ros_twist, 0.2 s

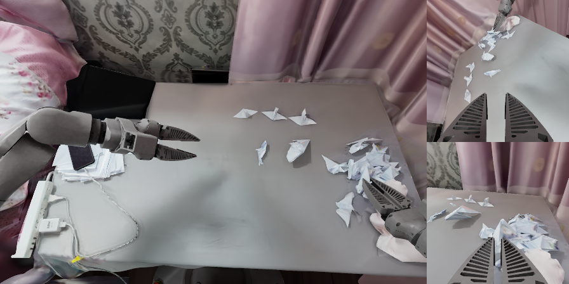R 455 -445 68, 85 20 -50, 23 -97 0, 13. L 528 68 146, 18 -76 -62, -84 21 -50, 38. Camera 236 -21 716, 48 5 -88, 3 -100 -4

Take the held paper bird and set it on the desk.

right_twist: {linear: {x: -0.002, y: -0.004, z: 0.002}, angular: {x: 0.00, y: 0.00, z: 0.00}}
right_gripper: {position: 0.012}
left_twist: {linear: {x: 0.000, y: 0.000, z: 0.000}, angular: {x: 0.00, y: 0.00, z: 0.00}}
left_gripper: {position: 0.037}
